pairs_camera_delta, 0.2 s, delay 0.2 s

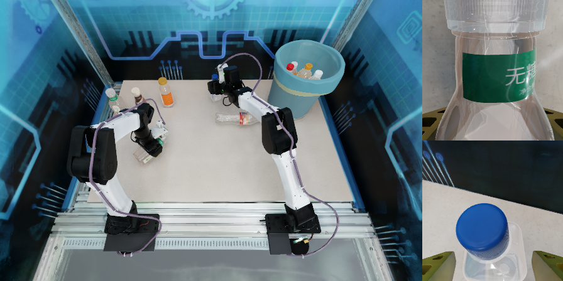R 29 -280 1003, -38 -43 82, 92 -29 27, 58. L -269 40 921, -1 50 86, 75 57 -32, 56. Camera 852, -1 -50 -86

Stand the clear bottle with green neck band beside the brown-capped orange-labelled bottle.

R: position x=+50 y=+30 z=-75 rotation rx=-11.8 ry=-9.2 rz=+18.6 grip=+1 | L: position x=+32 y=-102 z=+5 rotation rx=+20.6 ry=+2.8 rz=-4.9 grip=-41
